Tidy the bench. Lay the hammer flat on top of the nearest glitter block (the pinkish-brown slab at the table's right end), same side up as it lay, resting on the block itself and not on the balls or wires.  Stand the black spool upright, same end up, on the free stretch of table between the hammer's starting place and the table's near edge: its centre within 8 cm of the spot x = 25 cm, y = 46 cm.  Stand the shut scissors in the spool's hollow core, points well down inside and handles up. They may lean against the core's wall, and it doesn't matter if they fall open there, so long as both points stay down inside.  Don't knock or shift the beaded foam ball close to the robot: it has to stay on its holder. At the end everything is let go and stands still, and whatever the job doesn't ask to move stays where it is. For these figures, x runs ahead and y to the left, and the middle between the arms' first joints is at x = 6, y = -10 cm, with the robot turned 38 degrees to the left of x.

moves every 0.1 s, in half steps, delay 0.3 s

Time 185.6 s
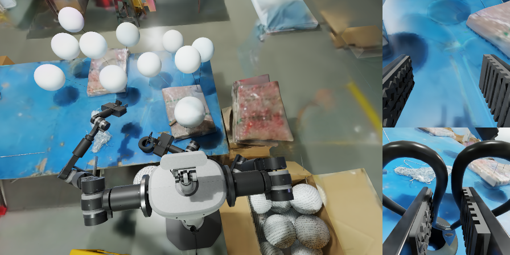C561 R425795393414517547543477587019e564817339 L372797465531555578593500463045e319781331

hold
hold
hold
hold
R506508513
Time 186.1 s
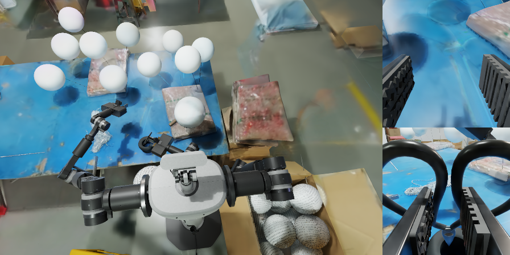C561 R423795394412511547547500588019e564819333 L372797465531555578593500463045e319781331

R512520523499500503490
R505540522
R496554514
R492560509
R492562507
R491562505
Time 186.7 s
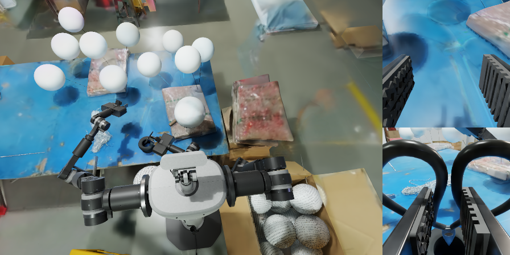C561 R424800397412509547547501588019e566819336 L372797465531555578593500463045e319781331

R489560506
R490550503
R492540502
R496522501
R498504501
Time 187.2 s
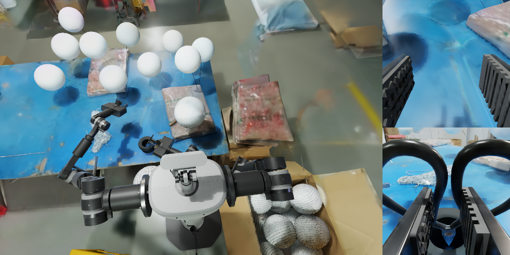C561 R421816399412510547548501588019e567818337 L372797465531555578593500463045e319781331

hold
hold
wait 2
R500500500500500500516
R500500500500500500516
R500500500500500500510
